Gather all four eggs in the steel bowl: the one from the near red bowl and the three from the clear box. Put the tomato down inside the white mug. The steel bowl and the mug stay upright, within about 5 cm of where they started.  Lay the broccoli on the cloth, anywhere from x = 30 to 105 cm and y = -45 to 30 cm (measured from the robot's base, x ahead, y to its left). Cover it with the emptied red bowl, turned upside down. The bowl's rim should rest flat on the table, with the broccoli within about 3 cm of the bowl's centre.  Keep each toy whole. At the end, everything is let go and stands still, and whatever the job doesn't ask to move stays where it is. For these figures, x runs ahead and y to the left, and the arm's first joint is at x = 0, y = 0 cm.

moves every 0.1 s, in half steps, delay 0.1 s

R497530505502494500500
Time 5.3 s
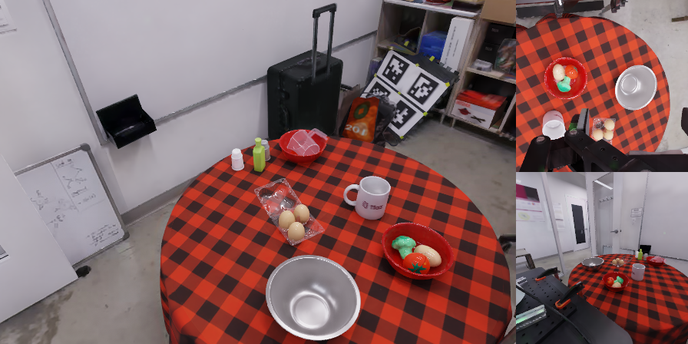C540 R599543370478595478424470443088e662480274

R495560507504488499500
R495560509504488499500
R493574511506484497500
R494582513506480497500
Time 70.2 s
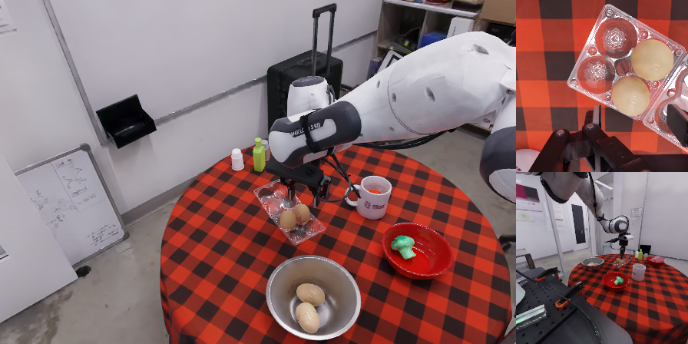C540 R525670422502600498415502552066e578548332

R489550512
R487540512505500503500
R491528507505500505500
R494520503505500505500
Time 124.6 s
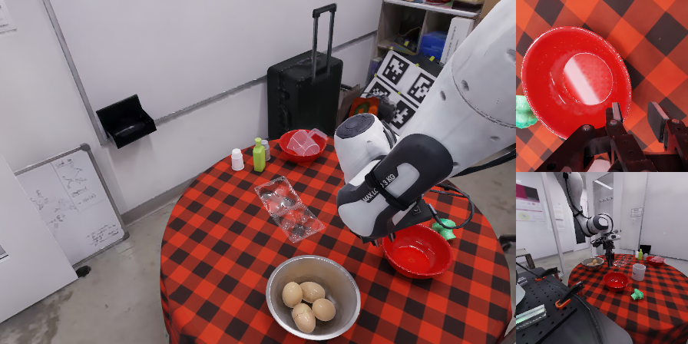C540 R567663385532595504406533488032e579516307

R500496502
R500496498
R499496496
R499498496
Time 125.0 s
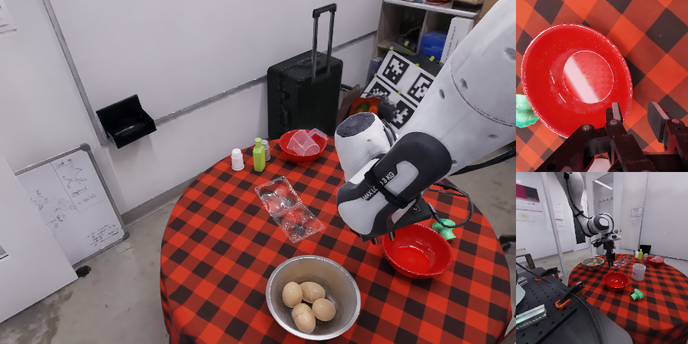C540 R567663385532595504406532488032e579516307

R499496496
R499496496
R502496498
R502496498
R502496498
R502496498
R502496498
R502496498
R502496498
R502498498
R504498497
R504500497
hold
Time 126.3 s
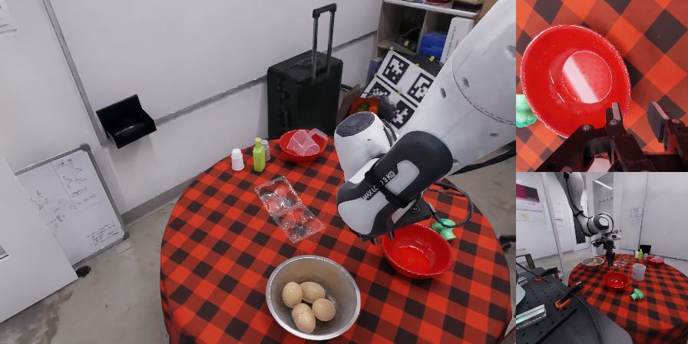C540 R567663385532595504406532488032e579515307

hold
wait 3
R503516504
R507534505
R513552506
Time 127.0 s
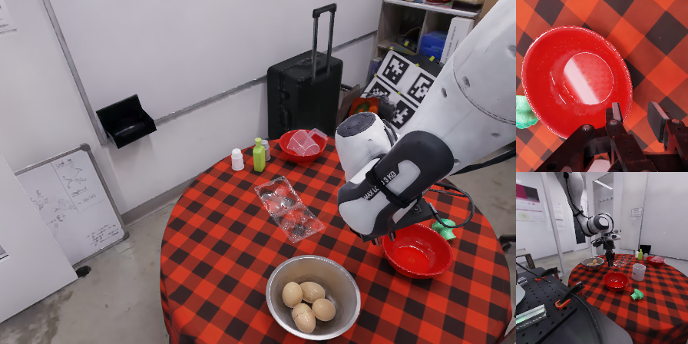C540 R568663384532595503406532488032e579516308

R515566510
R518572516
R517574518
R513566518
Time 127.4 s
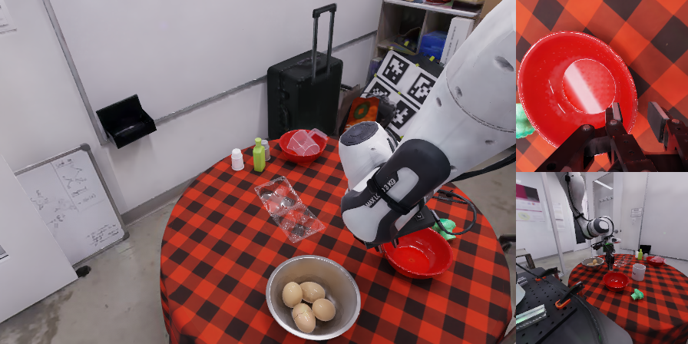C540 R571669384533594502406533487032e578518310

R506560517
R502550514
R500542512
R496534513
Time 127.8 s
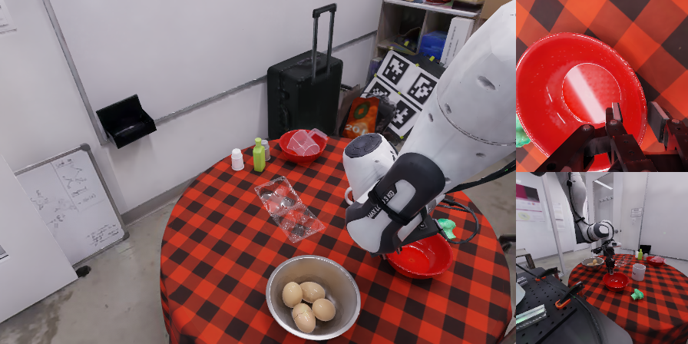C540 R573674383533594503407533487032e577521312

R494530515
R494526515
R494524515
R494524517502500502468
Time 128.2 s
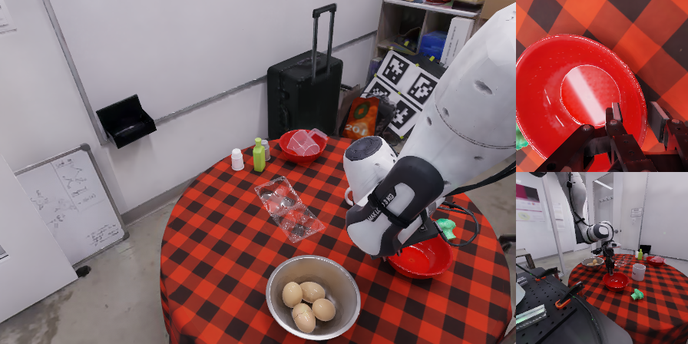C540 R573675383533594503407533487032e577522312

R494524517502500502468
R496524515502500502472
R498518512502500502483
R499512506502500500493
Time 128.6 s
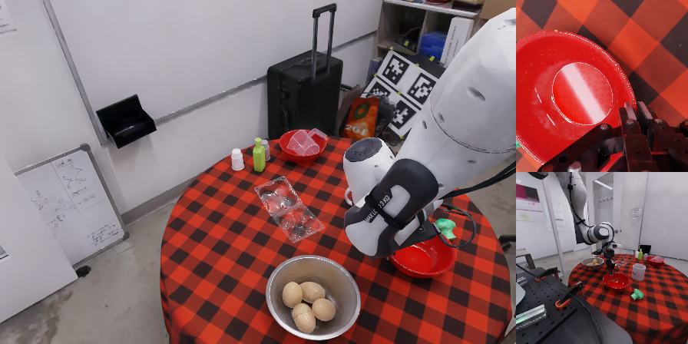C540 R572677385532595503406532488007e576523312

R501508504502500500493
R501508504502500500493
R501508504
R501508504
R501508504
R501508504
R502500502
R504492499
R504482497
R506470497
R506446497
R505424495
R505404491
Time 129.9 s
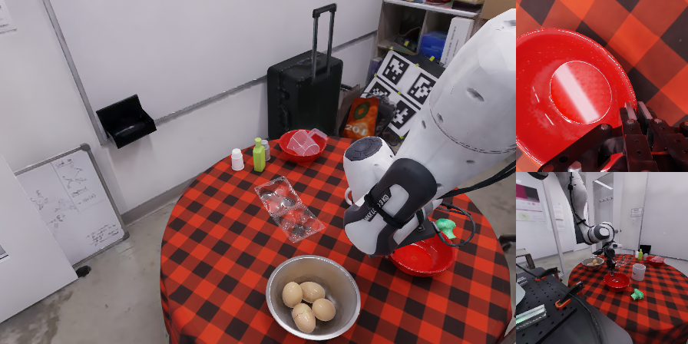C540 R572675387532595505406532488007e577522312

R507394481
R510412472
R514434470494500497493
R518456469495500495493
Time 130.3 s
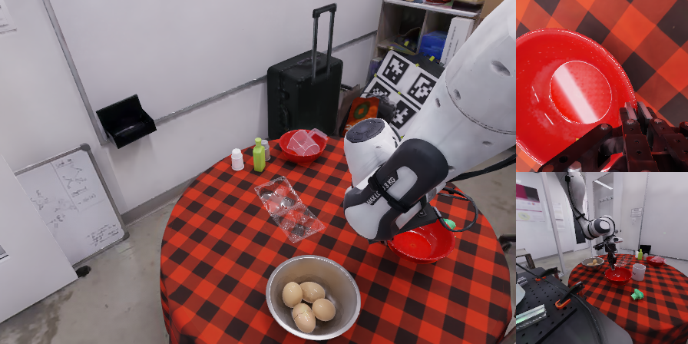C540 R570665388530595506405531488007e579517309

R521468473495500495493
R521474475497500494493
R519474477497500494493
R513474480
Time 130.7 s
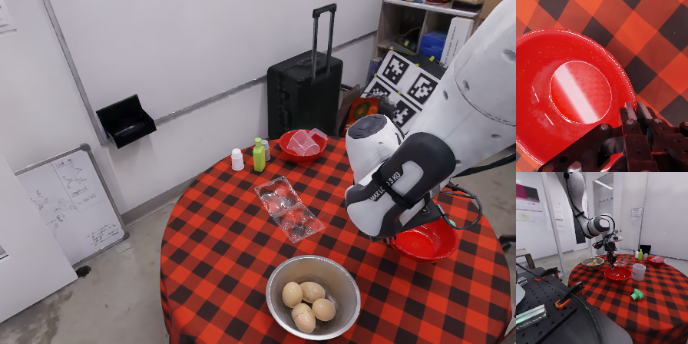C540 R572664386532595505406532487007e580515308

R506478485
R501486492
R500494498
hold
